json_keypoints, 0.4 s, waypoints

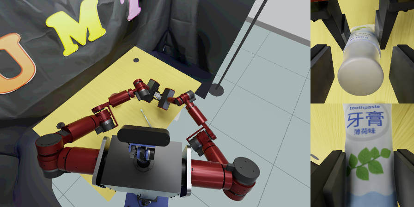R 575 -31 119, 53 43 -73, -84 30 -44, 32. L 560 -1 173, 32 -38 -87, -79 39 -47, 42. Camera -141 -43 1209, 52 3 -85, 10 -99 2
{"right": {"points": [511.1, -82.6, 206.8, 597.1, -38.9, 130.9, 553.4, -23.2, 108.0]}, "left": {"points": [521.4, 44.6, 276.7, 535.0, 10.7, 158.2, 584.5, -13.7, 187.3]}}

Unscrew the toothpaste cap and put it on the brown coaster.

{"right": {"points": [511.1, -82.7, 206.6, 594.8, -38.1, 129.6, 555.7, -24.1, 109.1]}, "left": {"points": [521.4, 44.5, 276.7, 540.4, 8.1, 161.3, 579.2, -11.2, 184.2]}}
